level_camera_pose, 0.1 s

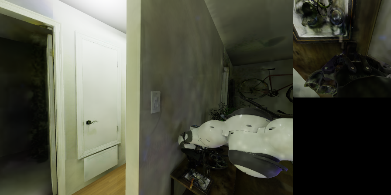R 391 595 796, 4 99 13, -66 -8 75, 39. Camera 612, 0 5 100, 100 -2 0
R598649449504599513434492575039

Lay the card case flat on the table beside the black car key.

R599645449492600499434495575000
